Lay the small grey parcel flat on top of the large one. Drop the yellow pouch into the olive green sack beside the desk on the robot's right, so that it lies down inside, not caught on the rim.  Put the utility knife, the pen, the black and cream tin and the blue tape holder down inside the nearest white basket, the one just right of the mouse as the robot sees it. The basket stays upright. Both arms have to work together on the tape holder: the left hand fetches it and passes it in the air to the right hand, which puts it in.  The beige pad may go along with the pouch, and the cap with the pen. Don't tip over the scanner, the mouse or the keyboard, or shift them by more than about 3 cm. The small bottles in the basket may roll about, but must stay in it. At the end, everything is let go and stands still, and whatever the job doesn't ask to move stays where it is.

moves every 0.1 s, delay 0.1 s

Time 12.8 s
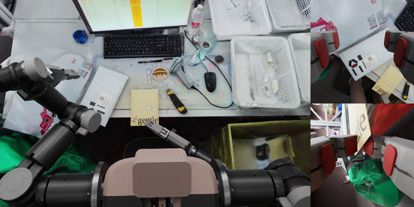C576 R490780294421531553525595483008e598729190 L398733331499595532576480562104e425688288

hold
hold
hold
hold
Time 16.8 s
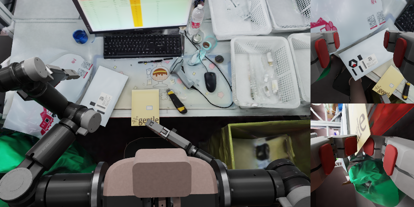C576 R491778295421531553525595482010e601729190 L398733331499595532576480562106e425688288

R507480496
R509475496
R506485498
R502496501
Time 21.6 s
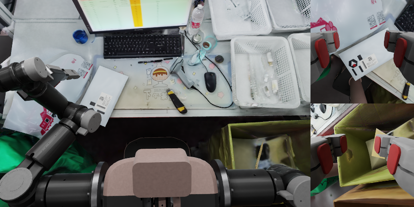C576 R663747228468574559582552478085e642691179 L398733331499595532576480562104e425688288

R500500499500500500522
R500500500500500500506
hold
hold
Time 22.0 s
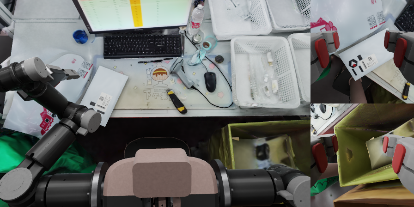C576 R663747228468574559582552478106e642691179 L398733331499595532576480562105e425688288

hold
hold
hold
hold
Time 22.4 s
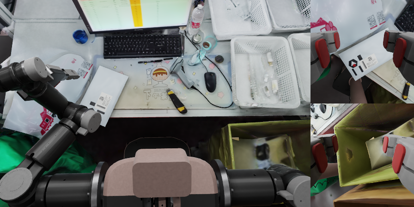C576 R663747228468574559582552478106e642691179 L398733331499595532576480562106e425688288

hold
hold
hold
hold
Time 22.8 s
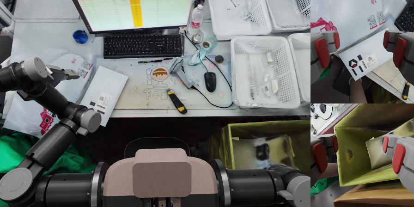C576 R663747228468574559582552478106e642691179 L398733331499595532576480562106e425688288

hold
hold
hold
hold
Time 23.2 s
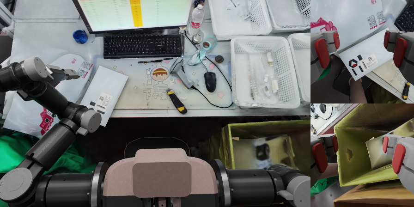C576 R663747228468574559582552478106e642691179 L398733331499595532576480562104e425688288

hold
hold
hold
hold
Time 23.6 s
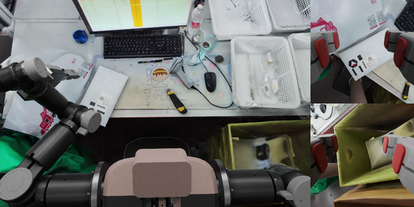C576 R663747228468574559582552478106e642691179 L398733331499595532576480562104e425688288

hold
hold
hold
hold
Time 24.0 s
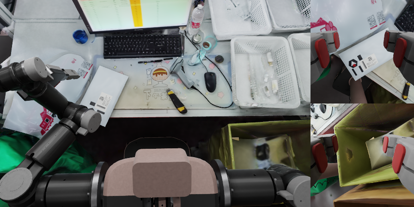C576 R663747228468574559582552478106e642691179 L398733331499595532576480562106e425688288

hold
hold
hold
hold
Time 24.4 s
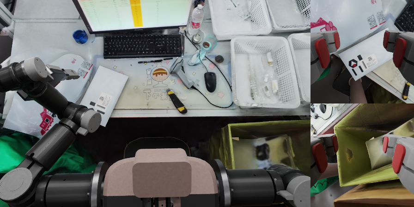C576 R663747228468574559582552478106e642691179 L398733331499595532576480562106e425688288

hold
hold
hold
hold
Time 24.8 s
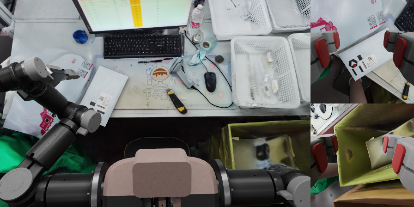C576 R663747228468574559582552478106e642691179 L398733331499595532576480562106e425688288

hold
hold
hold
hold
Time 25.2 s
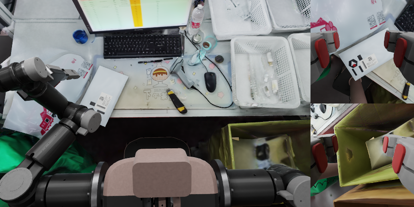C576 R663747228468574559582552478106e642691179 L398733331499595532576480562104e425688288

hold
hold
hold
hold
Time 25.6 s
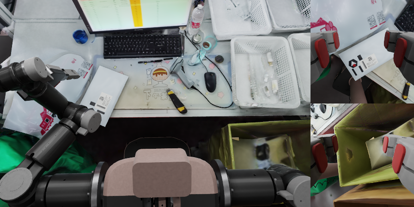C576 R663747228468574559582552478106e642691179 L398733331499595532576480562105e425688288

hold
hold
hold
hold
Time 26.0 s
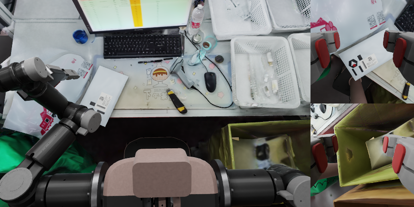C576 R663747228468574559582552478106e642691179 L398733331499595532576480562106e425688288

hold
hold
hold
hold
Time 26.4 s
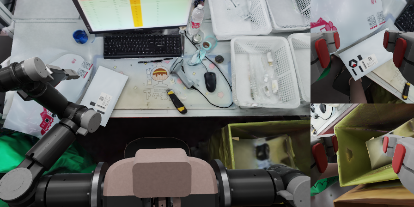C576 R663747228468574559582552478106e642691179 L398733331499595532576480562106e425688288

hold
hold
hold
hold
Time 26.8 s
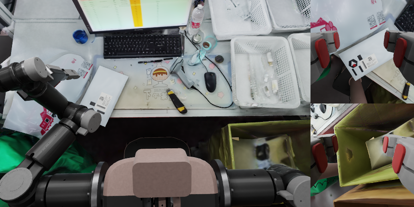C576 R663747228468574559582552478106e642691179 L398733331499595532576480562104e425688288

hold
hold
hold
hold
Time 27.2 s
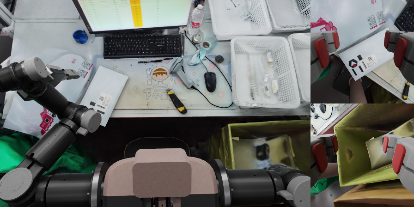C576 R663747228468574559582552478106e642693180 L398733331499595532576480562104e425688288

R491500518503495499500
R481501536506489497500
R478501544508486496500
R477501548508486496500
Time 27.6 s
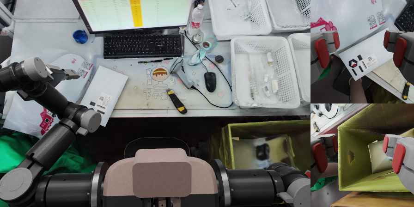C576 R655747243462571560586550496106e642701186 L398733331499595532576480562105e425688288

R475500548508485496500
R473499547508485496500
R469497545506485497500
R467495542504484497500
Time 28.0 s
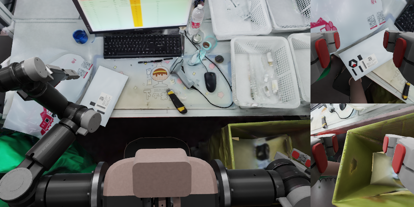C576 R641747262451567556586546520106e645712198 L398733331499595532576480562105e425688288

R464494538503483497500
R462492536502483497500
R460490534500483498500
R458489531499483498500
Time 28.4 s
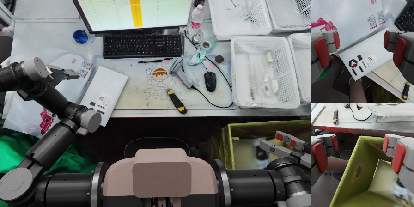C576 R625744275441568544581544540106e649715210 L398733331499595532576480562106e425688288

R458489530499484497500
R457490530500484498500
R457492529500485497500
R456494529499487496500
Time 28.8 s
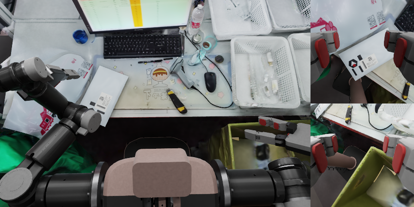C576 R606739288435570529571542557106e655712224 L398733331499595532576480562104e425688288

R455498527499489495500
R453501524499490494500
R453504523500493493500
R454507523501495492500
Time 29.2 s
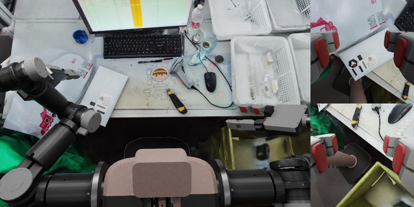C576 R583740301439576520566536566106e664693238 L398733331499595532576480562105e425688288

R453510521501497491500e522432529
R454514518500499490500e517379531
R456517516501502489500
R456526515500504486500e432337555
